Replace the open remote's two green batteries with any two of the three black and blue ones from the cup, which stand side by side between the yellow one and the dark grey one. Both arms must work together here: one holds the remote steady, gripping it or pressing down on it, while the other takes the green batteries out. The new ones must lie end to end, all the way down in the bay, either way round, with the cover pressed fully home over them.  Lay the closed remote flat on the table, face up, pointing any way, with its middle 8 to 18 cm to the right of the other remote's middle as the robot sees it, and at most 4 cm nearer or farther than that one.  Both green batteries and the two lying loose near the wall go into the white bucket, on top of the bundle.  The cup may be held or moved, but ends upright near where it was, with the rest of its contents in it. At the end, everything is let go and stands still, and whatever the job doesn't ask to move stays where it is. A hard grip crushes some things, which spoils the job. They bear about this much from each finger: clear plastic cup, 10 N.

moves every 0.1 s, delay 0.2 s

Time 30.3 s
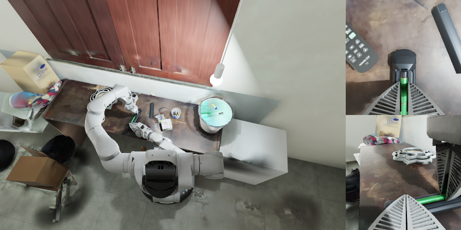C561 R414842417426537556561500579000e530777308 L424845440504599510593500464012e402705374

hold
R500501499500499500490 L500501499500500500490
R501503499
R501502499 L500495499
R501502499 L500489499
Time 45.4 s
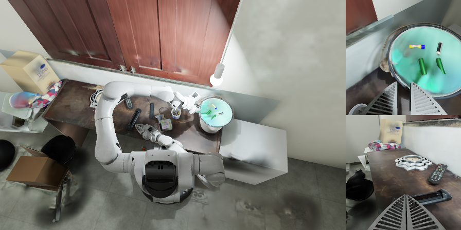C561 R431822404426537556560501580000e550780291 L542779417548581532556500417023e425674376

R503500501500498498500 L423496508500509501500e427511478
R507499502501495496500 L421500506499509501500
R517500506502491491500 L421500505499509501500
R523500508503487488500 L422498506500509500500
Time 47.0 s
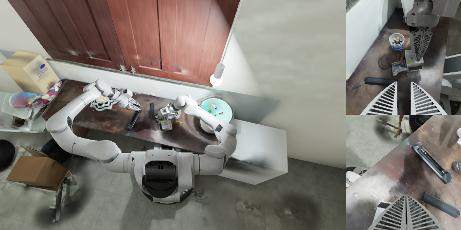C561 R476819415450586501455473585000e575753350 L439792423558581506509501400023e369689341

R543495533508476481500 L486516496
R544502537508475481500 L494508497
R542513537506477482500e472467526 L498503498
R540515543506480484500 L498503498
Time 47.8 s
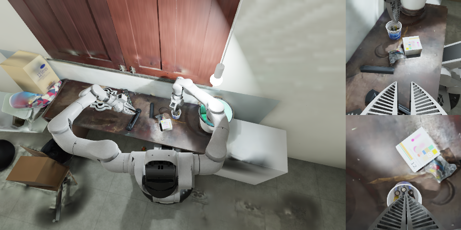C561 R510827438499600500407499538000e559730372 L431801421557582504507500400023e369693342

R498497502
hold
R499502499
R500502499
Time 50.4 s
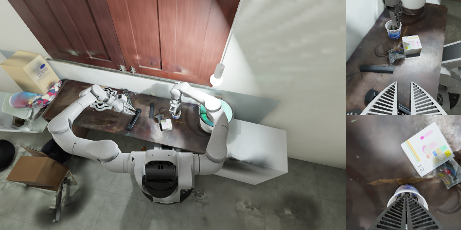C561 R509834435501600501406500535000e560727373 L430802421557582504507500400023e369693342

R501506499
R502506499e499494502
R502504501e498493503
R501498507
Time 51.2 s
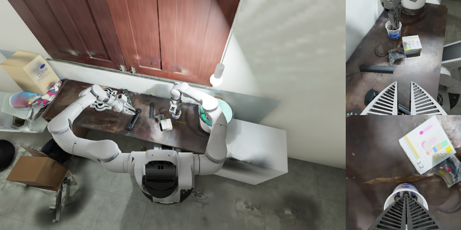C561 R509836437501600502406500535000e557726373 L430802421557582504507500400023e369693342

R500502502
R500503502e494497501
R500503501e495497502
R500499504
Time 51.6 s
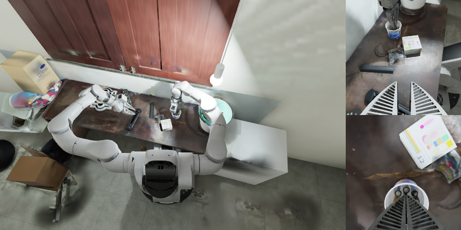C561 R510837438501600501407500536000e555726374 L430802421557582504507500400023e369693342

R499500502
R499503499
R499505497
R500506496
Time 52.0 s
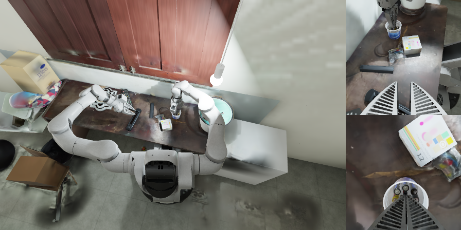C561 R510837440501600502407500535000e554726374 L430802421557582504507500400023e369693342

R500504494
R500503494
R501501495
R501500496
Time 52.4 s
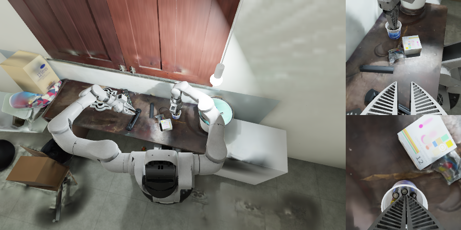C561 R509838438500600501406500535000e554726374 L430802421557582504507500400023e369693342

R502499498500500499517
R503500499500500499517e504492502
R502500498500500500511e505492502
R497496500
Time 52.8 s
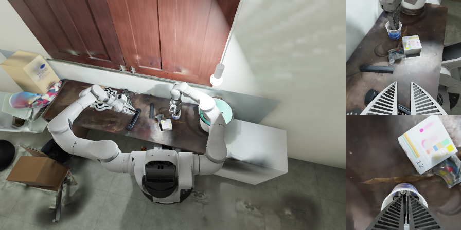C561 R510839436501600501406501535015e555725374 L430802421557582504507500400023e369693342

R498497498
R499498498
R499499498
R500499499
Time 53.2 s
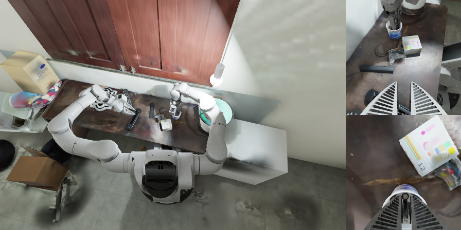C561 R509839436501600501406500534016e557724374 L430802421557582504507500400023e369693342

R500499499500501500495
R501499500500501500495
R501499500500500500495
R501499500500500500495
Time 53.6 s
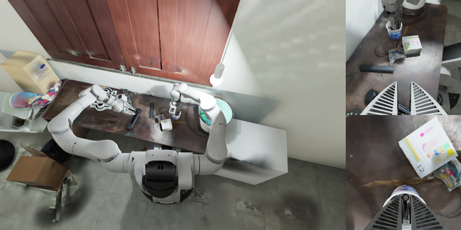C561 R508839435500600501406500535013e557723374 L430802421557582504507500400023e369693342

R501499500500500500495
R501500500500500500495
R501494500500500500509
R500489500
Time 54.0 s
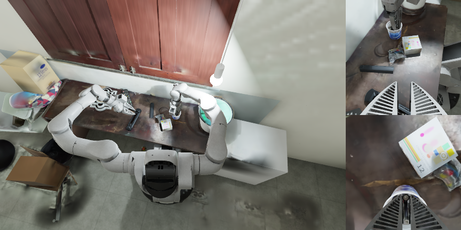C561 R509838435501600501406500535012e558722374 L430802421557582504507500400023e369693342

R501478501
R500471501
R499463503
R498459504
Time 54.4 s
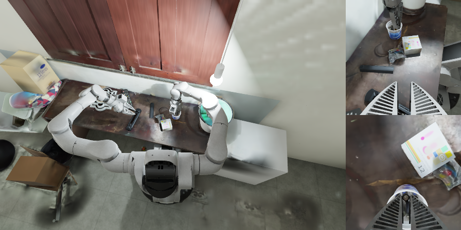C561 R509832434501600501406501535013e560718375 L430802421557582504507500400023e369693342

R498465504
R498473503e504477503
R498485502e502483502
R499492504
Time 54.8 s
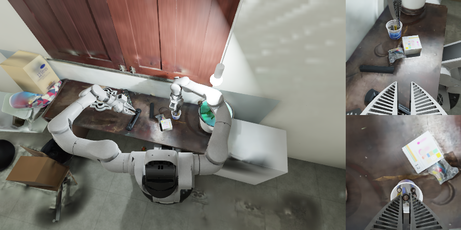C561 R509820434501600500406500535013e563712376 L430802421557582504507500400023e369693342

R498498501
hold
hold
R493498497497504503506 L512500500
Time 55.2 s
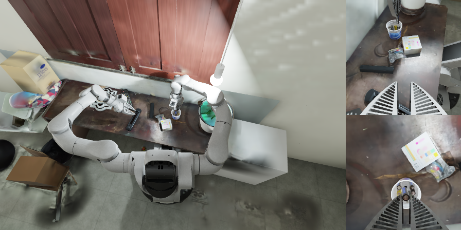C561 R509817435501600501406500535013e564708376 L430802421557582504507500400023e369693342

R487495495495508507500 L524500500
R480493492492513511500 L541503499
R477492489489517514500 L553504500
R477492490488519515500 L544511498
R477492490488518515500e508508497 L529518498
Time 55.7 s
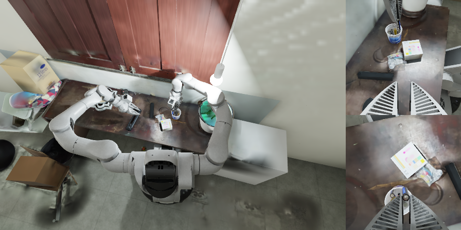C561 R501813432485599492414491551013e565710376 L445803421557582505507501400023e371694345

R477492489488518515500e511507496 L514513497
R478491491488518514500 L505505498
R476490490488519515500
R476492489488519515500
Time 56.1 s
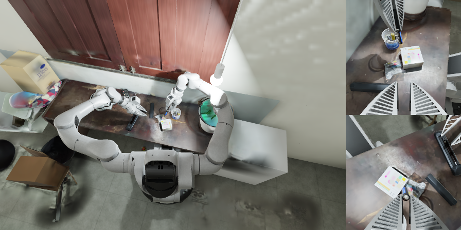C561 R491810429464592484430485570013e568713374 L452807421557582504507501400023e373695349

R476492489487519515500
R476492489487518515500
R475495489488518515500
R474497489488518515500
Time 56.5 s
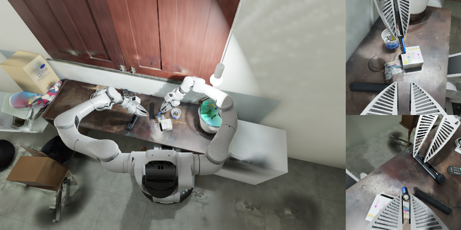C561 R479804425437576482458486590013e576719370 L452807421557582504507500400023e373695349

R471507490487518515500
R468517491488518515500
R472524491490513511500
R477524492492509508500
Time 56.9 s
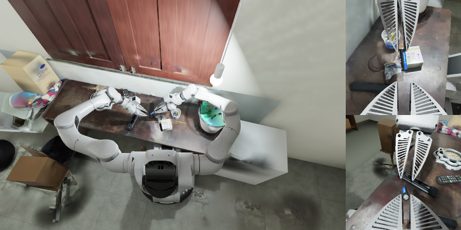C561 R468804423421560489482493598013e581725365 L452807421557582504507500400023e373695349

R485513496497505505500
R493505496
R497499498
hold
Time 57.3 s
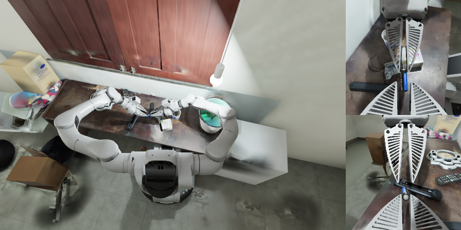C561 R461811421415552494494500600013e580734362 L452807421557582504507500400023e373695349

hold
hold
hold
hold
hold
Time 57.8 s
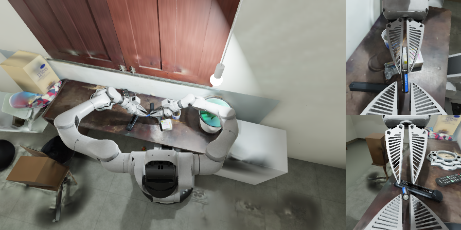C561 R460811421414551494494500600013e580734362 L452807421557582504507500400023e373695349

L506505500499498500500
L511511500497496500500
L513513500498497500500
L510513500
L505508500500500500495
L502503499500500500495
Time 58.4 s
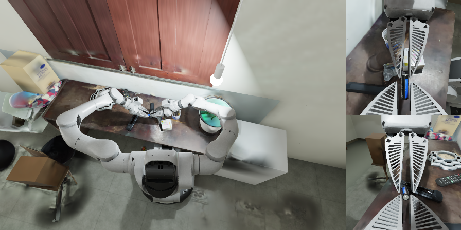C561 R460811421414551495494500600013e580734362 L456811421557582505511498401023e375696351

L501501500500500500490
L501500500500500500491
L500500500500500500493
L500500500500500500494
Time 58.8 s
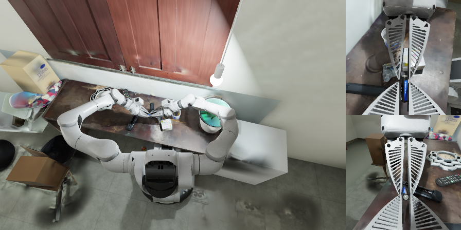C561 R460811421414551495494500600013e580734362 L456812421557582504511498401013e375697352

L500500500500500500495
L500500500500500500495
L500500500500500500505
hold
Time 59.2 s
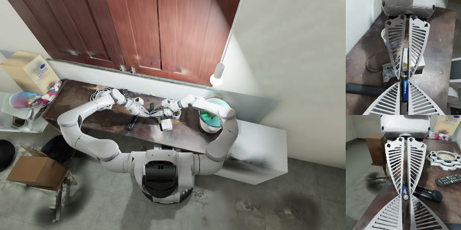C561 R460811421414551495494500600013e580734362 L456812421557582504511497401013e375697352

hold
hold
R500500500499500500514
R500500500499500500511
R500500501500500500506
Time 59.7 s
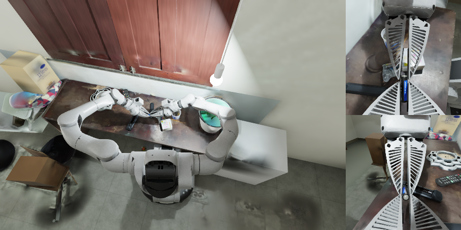C561 R461811421414551494493500600017e580734362 L456812421557582504511497401013e375697352

hold
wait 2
R510495502500500499500 L490499500500499500500
R520490503500499498500 L480498500500498501500
R533494511503497487495 L473503505497490505500
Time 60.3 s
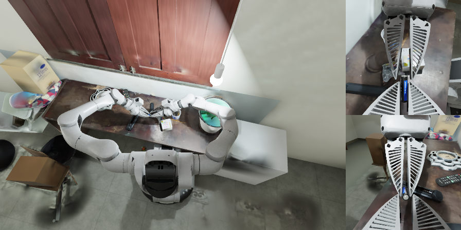C561 R461810421414551494493501600023e581732362 L455812421557582504512497401013e375697351

R541502517505496477495 L473508511495482508500
R543501522507495473492 L474511513493478509500
R542501523507494473494e489467517 L474511514493478509500
R541501522507494473494e482471517 L475510515493478509500
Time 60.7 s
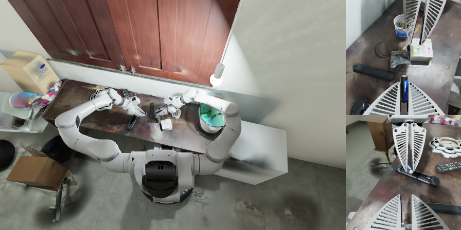C561 R476811425430571492488499599015e582723366 L444815425547587511533493406013e374695351

R540502521506495473500 L474511515493478510500
R542506521506494472500 L474512514493478510500
R542508523507494472500 L475513513493478510500e515509518
R539519521507495474495 L476516511492478510500e518513521
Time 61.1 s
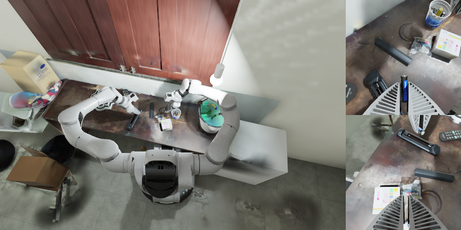C561 R493814432463593493478498598007e574713372 L434819432531594515563492422013e378695356

R536529519506495476495 L477523505491478510500
R528530514504496482500 L482529504492479509500
R518526508502497488500 L488532503492480509500
R511516502501499494500 L495532499493484507500
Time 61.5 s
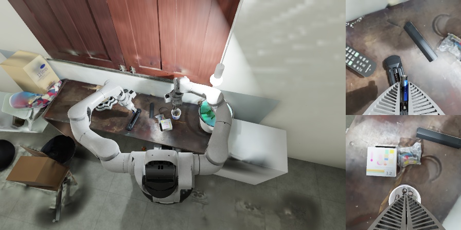C561 R506822438492600499472499596000e563710376 L425824437515598514583495444013e385699363

R504506499 L502529497495488505500
R504502500 L503518497497494502500e515505510
R505501501 L503508497e507498505
R505501501 L503497504
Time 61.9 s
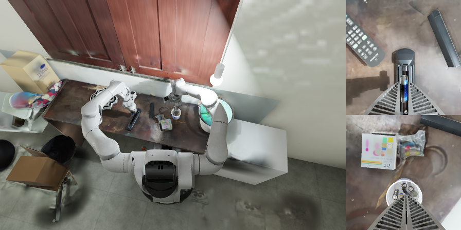C561 R508827439499600500469500595000e558712377 L422835437503600508593500463013e395705370

R505501501 L503498503
R503501501 L502500501
R502500501 L502500501
hold
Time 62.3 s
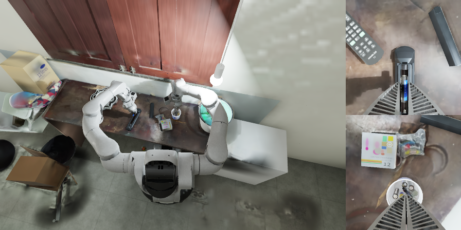C561 R509827439499600500470500595000e558713377 L423836437503600508593500463013e397705371

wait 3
R500505500 L501507500500500500509
R500510499500498500500 L501513501
R499516496 L499518500
R496519495 L499519500
R497517496 L499516499
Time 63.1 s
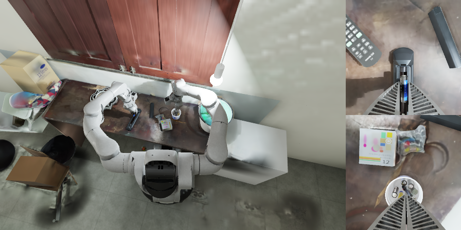C561 R510830440500600500469500595000e558714376 L423840438504600508593499464013e398707372

R498513496 L499513499
R498510497 L498508500
R497508498 L499504501e505495503
R497507498 L499501501e505493504
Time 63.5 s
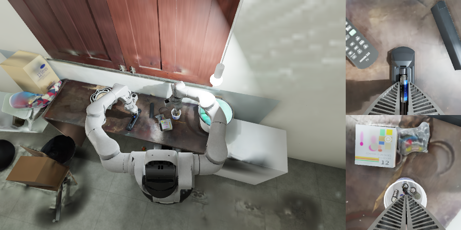C561 R510835439500600500469500595000e557718376 L424844438504600508593499464013e400708373

R497507498 L500499503
R497506498 L500500503501500500514
R497505497 L500500502501500500508
R495504497
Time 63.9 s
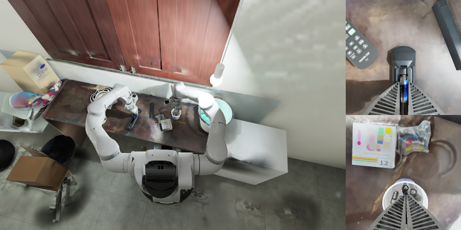C561 R510837439500600500469500595000e556719376 L424845439504600508593500464018e402707373

R494502497
R493501497 Le504496502
R493501497 Le504495503
R495501497500500500518 L501493503
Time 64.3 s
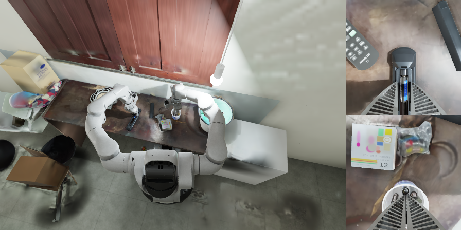C561 R509838439500600500468500595000e555720375 L423845438503600508593500464021e402707373

R495501497500500500518 L502491500
R495500497499500501513 L498485498
R495500498 L498480498
R494500497 L498480499499500500506
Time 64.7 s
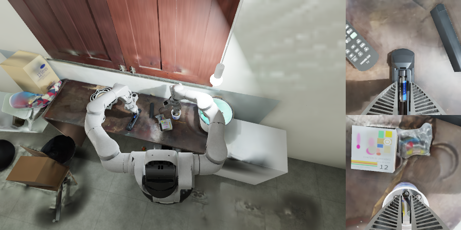C561 R508838438501600500469500595017e554720376 L424842439504600509593500463021e401705373

R492500496 L498482498499500500506
R491500496 L498489498
R491500495 L498496498
R492500496 L498500497
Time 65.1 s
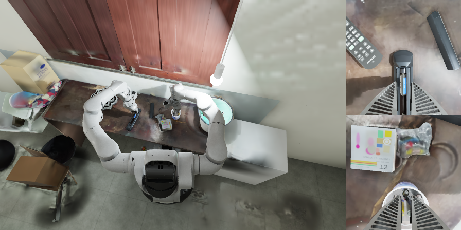C561 R508838438501600500468500595017e554720376 L424835439504600509593500463026e400701373

R492499496 L498501497e504492503
R493499497500500501495 L498501497e504492503
R494499497500500501495 L501497503
R495499499500500501495
